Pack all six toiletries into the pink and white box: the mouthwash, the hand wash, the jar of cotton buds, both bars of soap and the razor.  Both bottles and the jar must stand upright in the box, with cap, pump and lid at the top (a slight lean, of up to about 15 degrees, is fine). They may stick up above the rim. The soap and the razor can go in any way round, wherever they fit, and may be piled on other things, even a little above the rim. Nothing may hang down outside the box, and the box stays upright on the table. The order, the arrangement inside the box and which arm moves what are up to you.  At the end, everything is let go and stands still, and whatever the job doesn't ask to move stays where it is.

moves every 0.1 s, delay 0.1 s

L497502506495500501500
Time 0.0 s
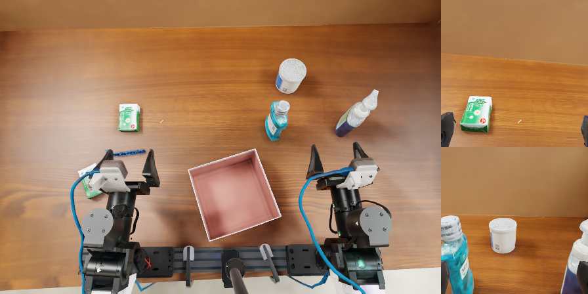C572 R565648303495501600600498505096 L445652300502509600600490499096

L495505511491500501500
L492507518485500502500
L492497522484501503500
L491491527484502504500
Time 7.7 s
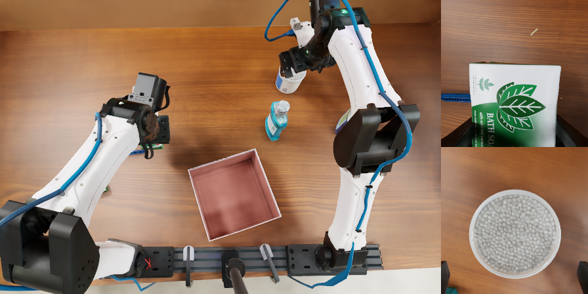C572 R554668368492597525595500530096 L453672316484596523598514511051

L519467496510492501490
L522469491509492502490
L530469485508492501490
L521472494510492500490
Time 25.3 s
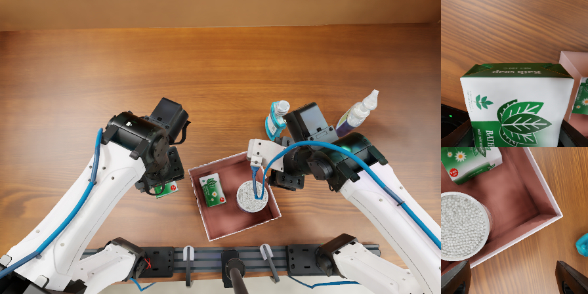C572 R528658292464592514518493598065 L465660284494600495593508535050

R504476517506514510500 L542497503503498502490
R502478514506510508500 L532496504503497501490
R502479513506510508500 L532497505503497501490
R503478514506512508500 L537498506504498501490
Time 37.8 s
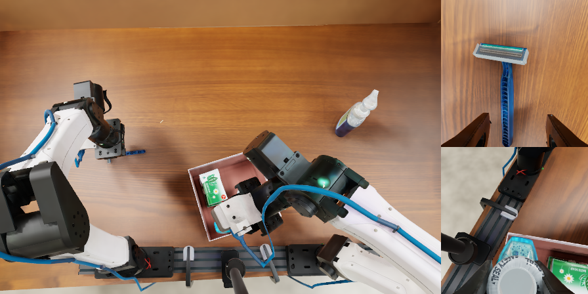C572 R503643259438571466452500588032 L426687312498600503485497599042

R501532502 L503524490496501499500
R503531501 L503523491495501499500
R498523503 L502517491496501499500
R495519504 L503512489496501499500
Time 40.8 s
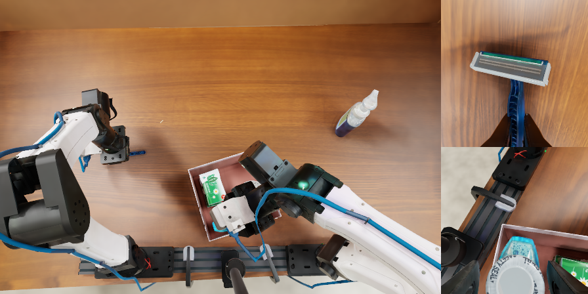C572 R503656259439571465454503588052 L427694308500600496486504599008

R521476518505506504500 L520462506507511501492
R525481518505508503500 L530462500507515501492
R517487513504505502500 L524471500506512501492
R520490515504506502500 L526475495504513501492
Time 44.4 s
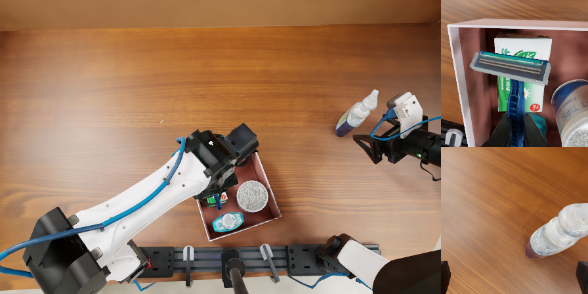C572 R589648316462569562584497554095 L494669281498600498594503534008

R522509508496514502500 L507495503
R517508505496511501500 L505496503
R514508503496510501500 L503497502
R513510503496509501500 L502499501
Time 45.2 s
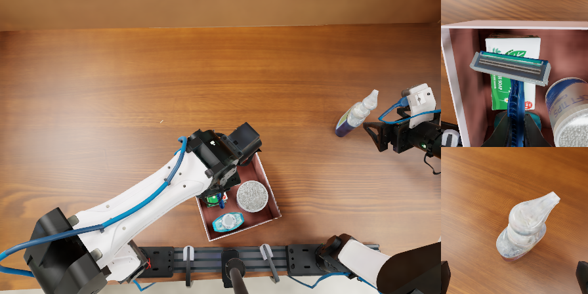C572 R597649322473568568592497539095 L495667282499600500595501532008

R507517498495506502500
R504517496494505502500
R503516495495503502500
R502515495495503501500
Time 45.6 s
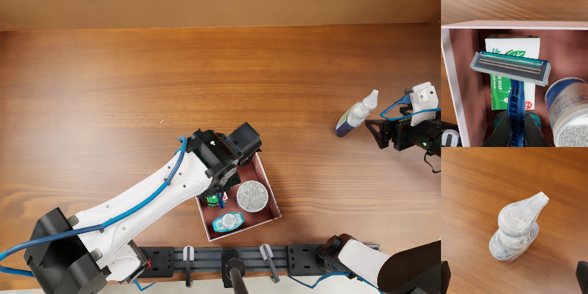C572 R598649323476568569594497535095 L495667282499600500595501532008

R502515495495502501500
R502514495495502501500
R502511496496502501500
R501507497
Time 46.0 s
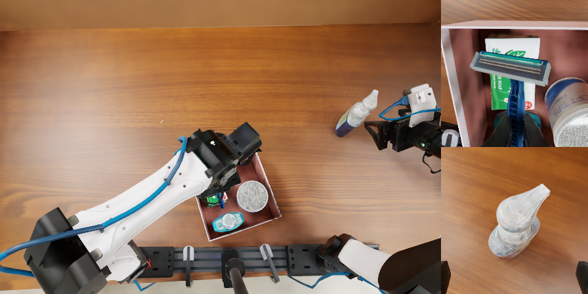C572 R599652322476570568594499534095 L495667282499600500595501532008

R501504498
hold
hold
hold
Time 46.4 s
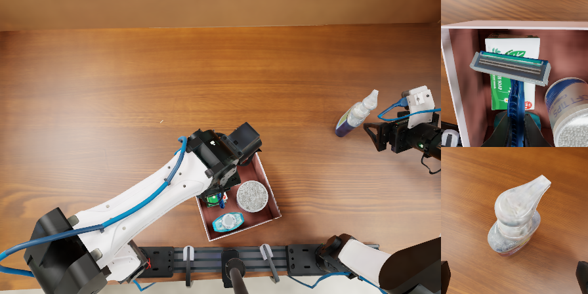C572 R599653321477571567594500533095 L496667282499600500595501532008

hold
R496509507 L498511498
R492518514 L497521496
R490526521 L493530492
R485529525 L489534489497500504492
R486526524 L492529493497500504492
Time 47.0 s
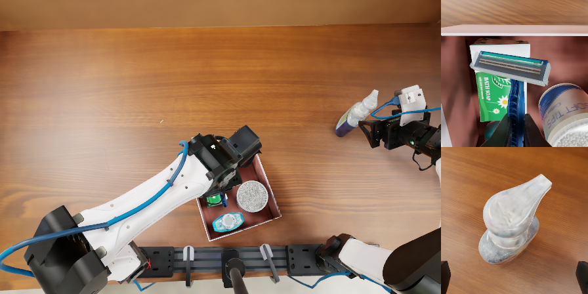C572 R599659326478570568595498533095 L497672283503600503595497532008

R488523521 L494525496497500504492
R491517519499500501500 L494518495497500504492
R493513519 L492513493497500504492
R494508513 L490510492497500504492
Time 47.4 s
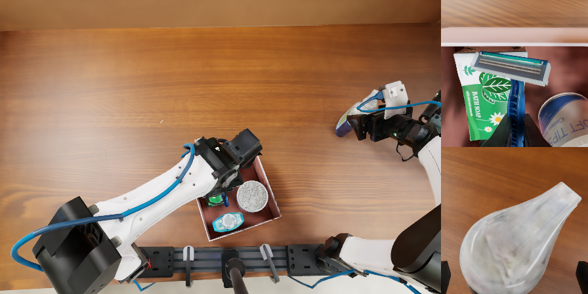C572 R596667333477571567595500532095 L498677284502600502595497532008

R495502508 L490509493497500504492
R496496506502499499493 L490509493497500504506
R496495506502499499493 L491509493498500503500
R495496505 L492507494498500503500
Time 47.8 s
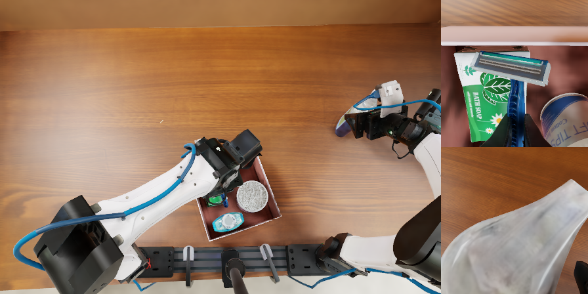C572 R596669334477571566595501531091 L498678283501600501595499532008

R495496504 L495504497
R496496504 L498501499
R499496503 L498501499
R500496502501500499492 L498500499500500500517
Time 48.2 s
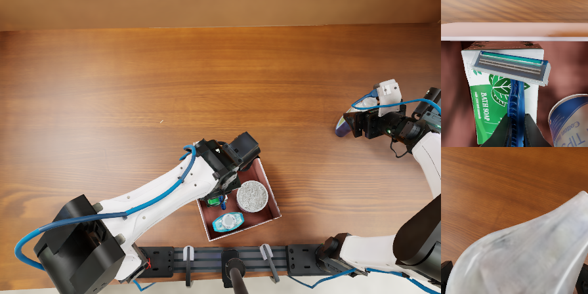C572 R595669335477571566595501532089 L496679282500600500595501532009

R501497502501500499492 L499500500500500500517
R501497502 L499499501500500500510
R500497501
R500497501
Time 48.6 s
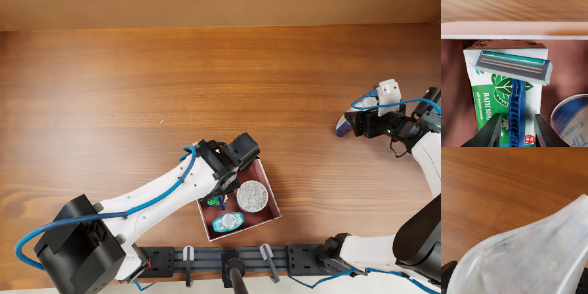C572 R595669335477571567595500532082 L496680282499600499595501532025

R500497501
R501497501501500500460 L503486503
R501497501501500500460 L505472504
R501483502501500500470 L501457509505502499500
R501475500499500500486 L496448514511504498500
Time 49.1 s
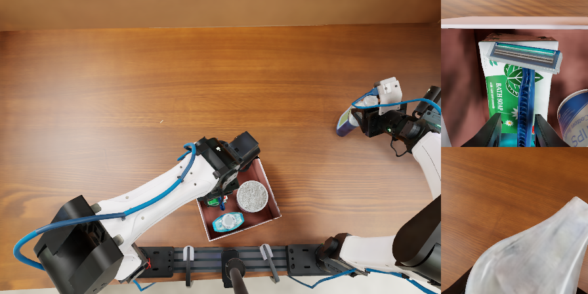C572 R594667336477570568594500533043 L495676281496600497595505531025

R493465498500504500488 L482453515516507498500
R485456497504507498489 L475458518519510498500
R482452498507508498489 L472468517518510500500
R477457493506511499490 L466477513515510503537
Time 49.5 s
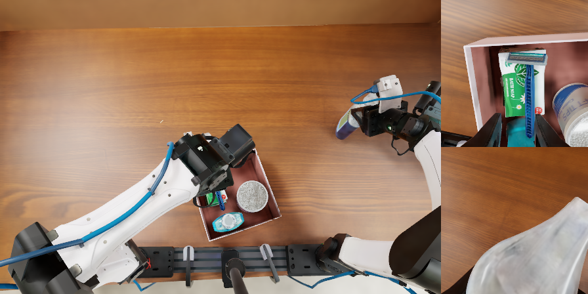C572 R591661334480573565596500529042 L490663284498599511597499525025

R472471486503514501490 L463483510514510504537
R467480480501516502490 L462482511514510503517
R477487483500514503490 L472485509512509503500
R481485484500516502490 L473485510512509502534
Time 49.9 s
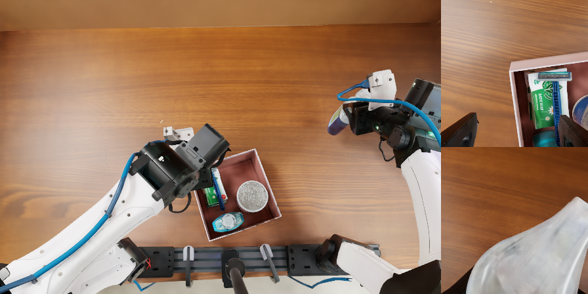C572 R580651330487570570598497520042 L479658287498597524599498517061

R480484484500517501490 L470485511513509502534
R474480481501517501490 L464482511514509502516
R484482486502515501490 L472485508512509502500
R487480487502516501490 L472488508511509503500
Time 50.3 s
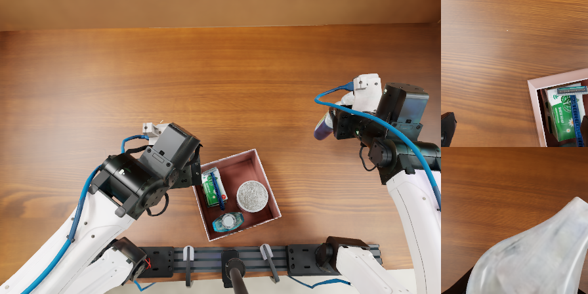C572 R569646325494571570599498510042 L470653290499593536599497510094

R486478487502517500490 L470489510512510503500
R479469486503517500490 L466487510514510502500
R488463494507516500490 L476489506510510501500
R487461497510517500490 L483493504508511501500
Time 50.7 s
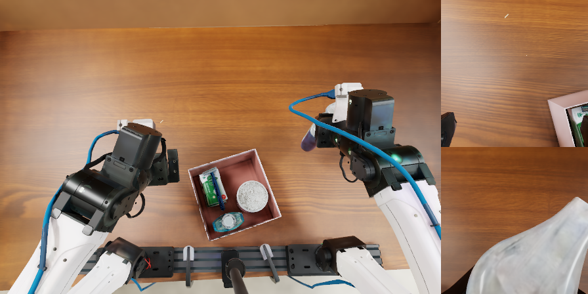C572 R560645318501576566600498501042 L458649294499587549600498506094

R483466493509517499490 L486496505507511501500
R475470488508517500490 L484495504508511500500
R486473495509516501490 L490495502506510500500
R487476497509517501490 L499496501504509499500
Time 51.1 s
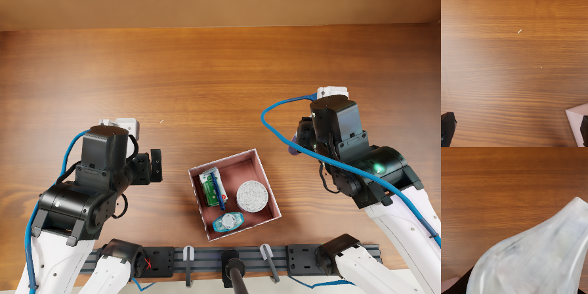C572 R550640313507574567600496494042 L450648295500583555600500501094

R483481494507517500490 L505498500502507498500
R473482491507516500490 L506498500502505498500
R482481497508516501490 L505498500502503498500
R482481497510516502490 L504497501502502498500
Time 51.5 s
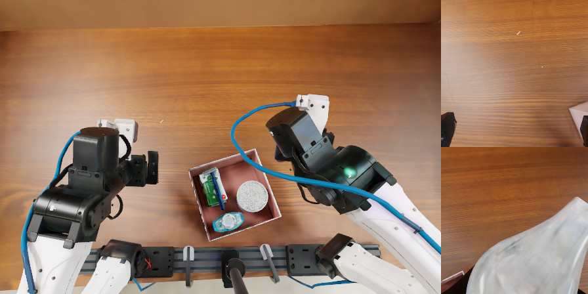C572 R540639308514575565599494486042 L450648295502583556600501496094

R479482495510516501490 L504497501502502498500
R471484492509515501490 L504498500
R479485497510513503490 L502498500
R478485498511513504490
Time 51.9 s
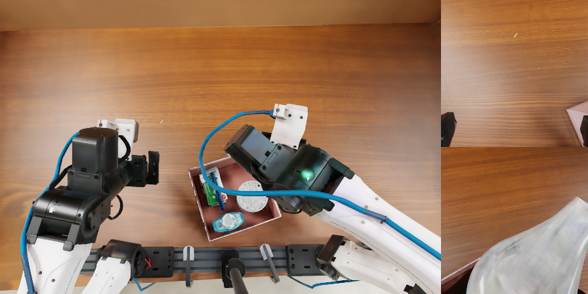C572 R530639302521575563597492478042 L451648296504582557600500494094

R478486496510512502490
R475488496510510502490
R478490498509509502490
R486487501509508502490
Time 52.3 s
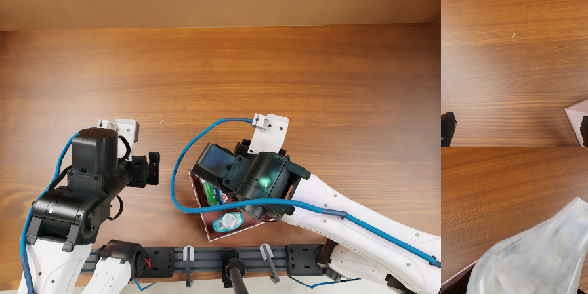C572 R522639298524574563596493471042 L451648295505582557600499494094

R489488504509507501490
R491490504509506501490
R492492504508504500490
R494492504508503499490
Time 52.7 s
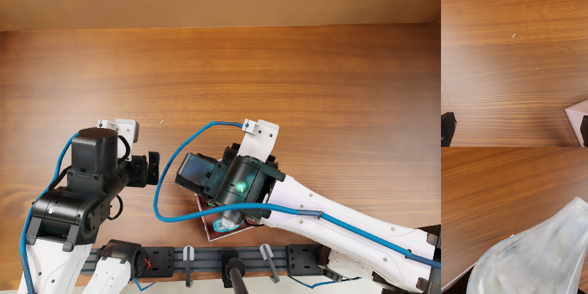C572 R517640296526573563594496466042 L451648295504582557600499494094

R494492505507503499490
R494491505507502498490
R494491505507502498490
R495491505507502498490
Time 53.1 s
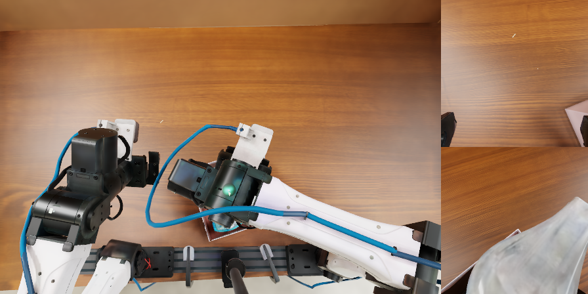C572 R514641295527573563593496464042 L451648295504582557600499494094

R497490507507502498490
R499489508507501498490
R501489508507501498490
R501488508507500498490
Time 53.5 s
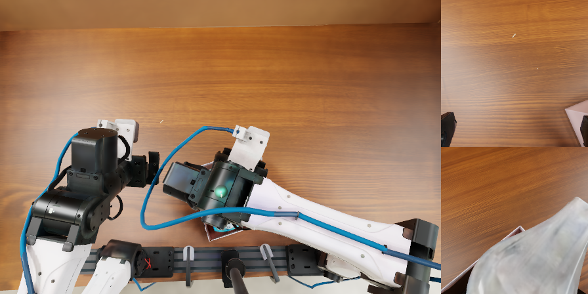C572 R513642294528573562593496463042 L451648295504582557600499494094

R501488508507500498490
R501488508507500498490
R501490507506500498490
R501493505505500498490
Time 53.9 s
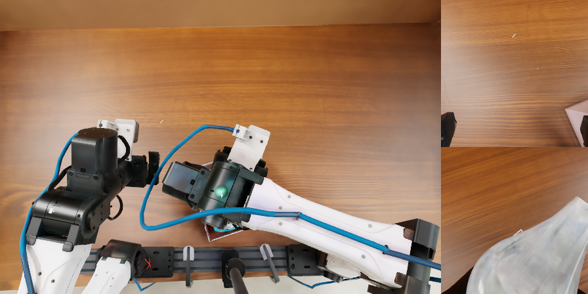C572 R513640295528571564593497463042 L451648295504582557600499494094

R501497503503500498490
R500499502
hold
hold
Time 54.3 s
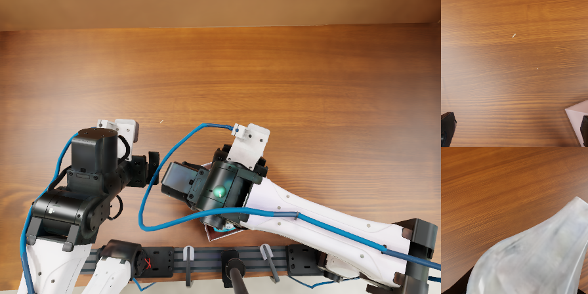C572 R513639296529568567593497463042 L451648296504582557600499494094

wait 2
R502513497
R504526495
R506541495
R507546495
R507532496
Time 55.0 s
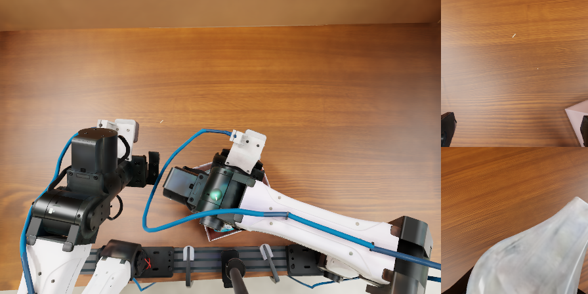C572 R513647296529568567593497463042 L451648296504582557600499494094

R507531496
R506537497
R507540497
R508539496497500497490
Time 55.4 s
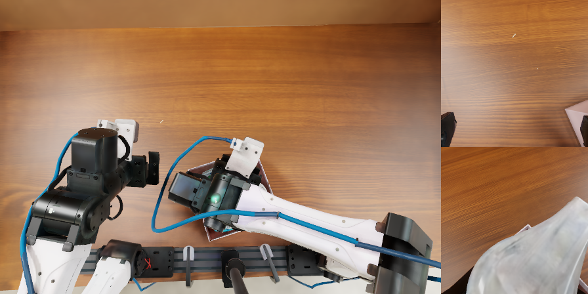C572 R513656296528568568593500463042 L451648296504582557600499494094

R505533499497500497490
R502529501497500497490
R504521501497500497490
R507515499497500497490
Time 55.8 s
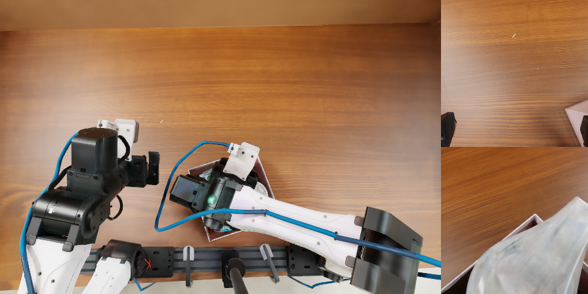C572 R511664297527568568593500463042 L451648296504582557600499494094

R509511498497500497490
R508511498497500497490
R508511498497500497508
R508511497497499497500
R507509498498499498500
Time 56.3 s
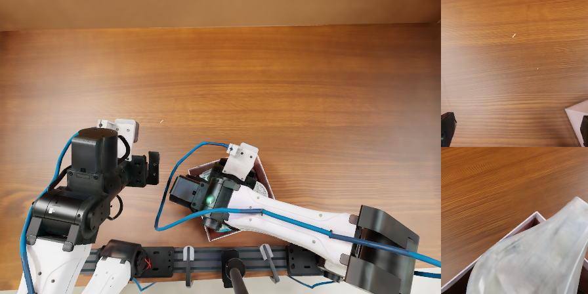C572 R512665296528568568593499463042 L451648296504582557600499494094

R505505499
R503502499
R503502499499500500539
R503502499498500500539
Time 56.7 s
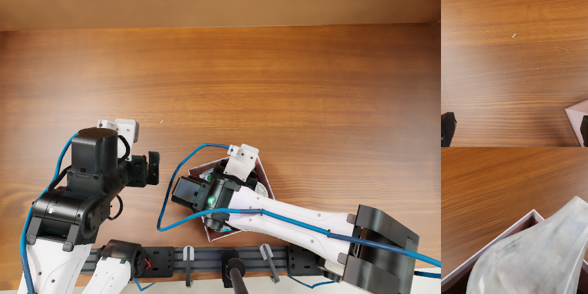C572 R513667296529568568593497464051 L451648296504582557600499494094

R501501498498500500519
hold
R498500498
R498500498
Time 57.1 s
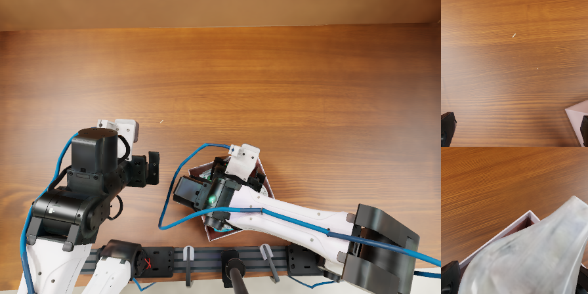C572 R513667296529568567593496464080 L451648296504582557600499494094

R496489493
R494479488
R488468486501496504500
R482462485502492508500
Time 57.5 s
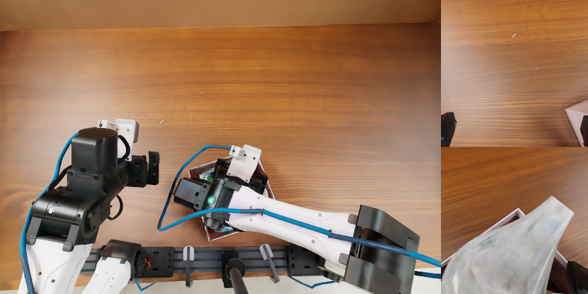C572 R515665294532569565593491464080 L451648296504582557600499494094

R486461486501486508500
R491461487499481506500
R502463491498477503516
R511468494498475500516
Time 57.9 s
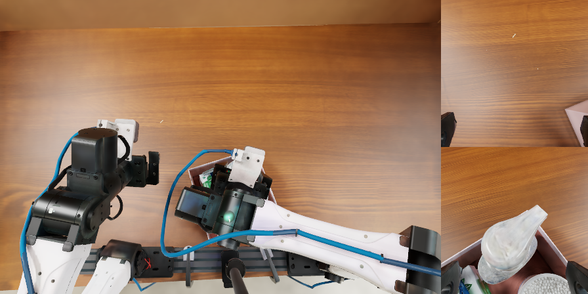C572 R513652290516570569597501476084 L451647296504582557600499494094

R523478501497474497508
R531485507497475494500
R526494506497479492500
R525501506497479491500
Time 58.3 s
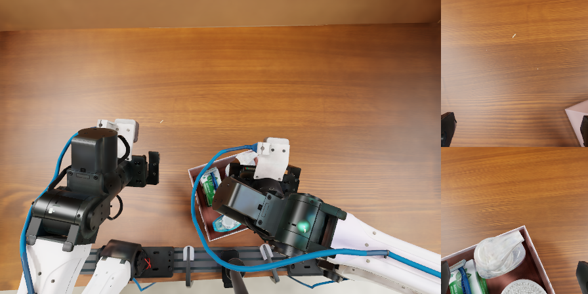C572 R521642291497570571600507497095 L451647296504582557600499494094

R526508509496480492500
R531509510496480493500
R528509509496481493500
R522512507495482493500
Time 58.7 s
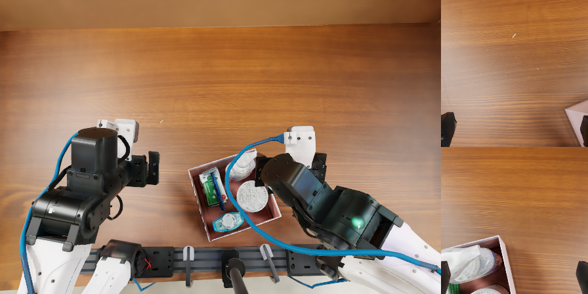C572 R533641296491571570600504509095 L451647296504582557600499494094

R516514505495483494500
R511513504495485496500
R505509502496487498500
R502507502497490499500
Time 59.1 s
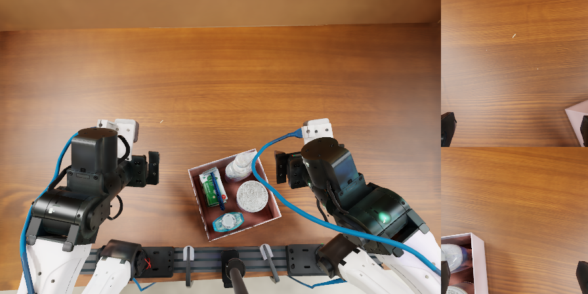C572 R542644299488574567598499518095 L451647296504582557600499494094

R502506501498492500500
R503506502498494500500
R503505502498495500500
R502505502498495500500
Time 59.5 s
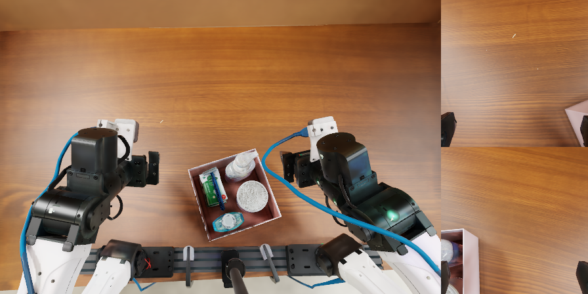C572 R545645299486575565597499522095 L451647296504582557600499494094

R502505502498496500500
R502505502498496501500
R500504502499496501500
R498504501499496501500
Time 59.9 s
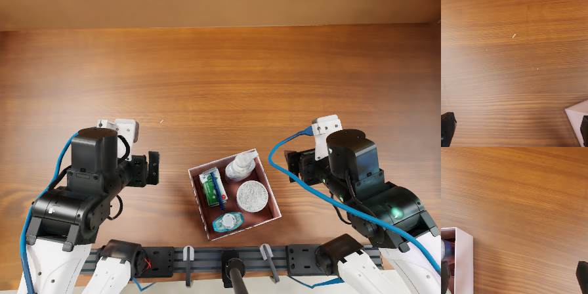C572 R548645300486575564597499523095 L451647296504582557600499494094

R496503501499497501500
R496503501
R496503501
R496503501
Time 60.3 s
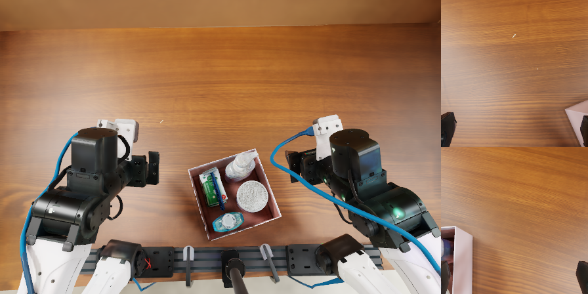C572 R548646300485575564597499525095 L451647296504582557600499494094

R497503501
R498503501
R499502500
hold
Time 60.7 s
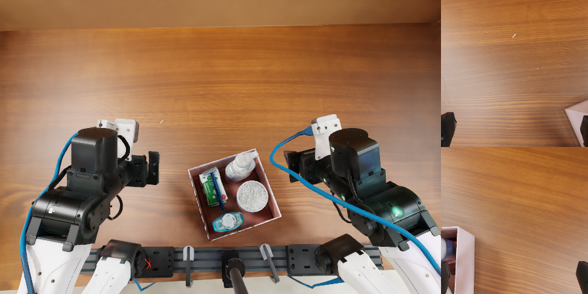C572 R547646300483575564597499526095 L451647296504582557600499494094

hold
hold
hold
hold
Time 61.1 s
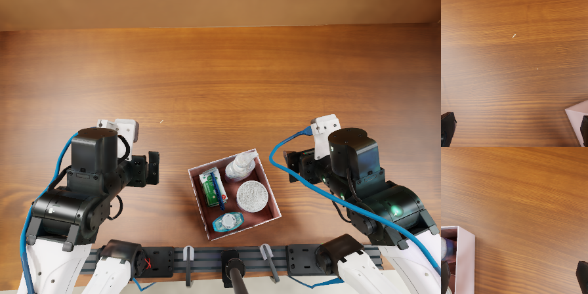C572 R547646300483576563597500526095 L451647296504582557600499494094

hold
hold
hold
hold
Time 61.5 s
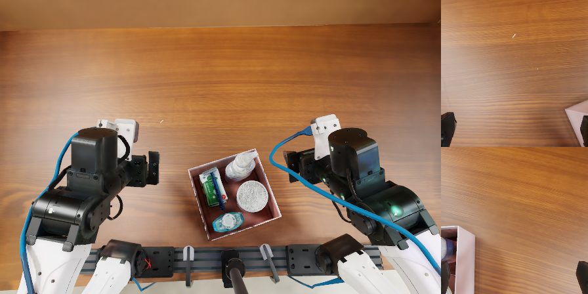C572 R547646300483576563597500526095 L451647296504582557600499494094

hold
hold
hold
hold
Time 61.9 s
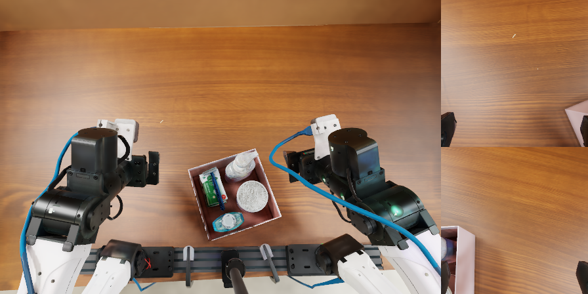C572 R547646300483576563597500526095 L451647296504582557600499494094

done
